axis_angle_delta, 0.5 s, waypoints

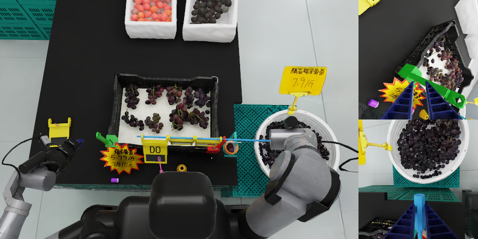R 322 -440 317, 20 -32 -93, -98 2 -21, 17. L 316 394 279, 63 -19 -75, 58 -53 62, 22. Camera 79 -8 1394, 29 -1 -96, 1 -100 2

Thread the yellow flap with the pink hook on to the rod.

right gripper: 0.0
left position: 5.3 7.9 -11.6; rotation: 0.85 -0.21 -0.49 28.8; gripper: 2.0
